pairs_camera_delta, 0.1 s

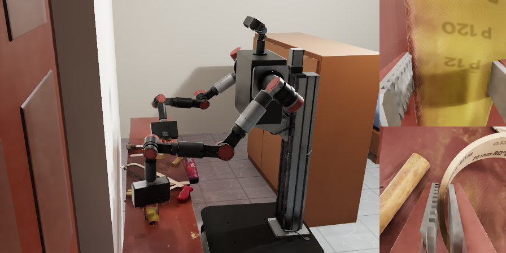R -123 132 2030, 12 96 -23, -98 7 -20, 6. L -153 349 1524, -4 88 48, 94 -14 33, 41. Camera 889, 0 -94 -34

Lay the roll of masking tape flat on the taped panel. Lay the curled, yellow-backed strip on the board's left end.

R: position x=+0 y=+0 z=+0 grip=-5 | L: position x=+12 y=+23 z=-74 rotation rx=-0.1 ry=-2.8 rz=+0.1 grip=-4
